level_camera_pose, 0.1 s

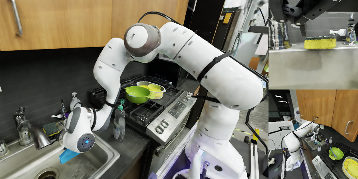R -376 558 557, -68 47 57, 66 4 75, 88. Camera 727, 4 41 91, 100 -9 0
R406639389432547557566504575088

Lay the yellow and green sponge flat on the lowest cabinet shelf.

R396644394429540558565504576088
